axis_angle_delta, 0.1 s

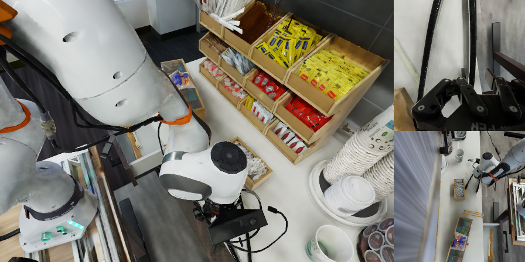R 378 -228 24, 0 0 -100, -99 17 0, 41. Camera 226 -392 708, 29 55 -78, 88 -47 0

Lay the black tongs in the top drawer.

position: 0.4 -0.4 -0.6; rotation: -0.21 0.10 0.97 0.4; gripper: 4.0
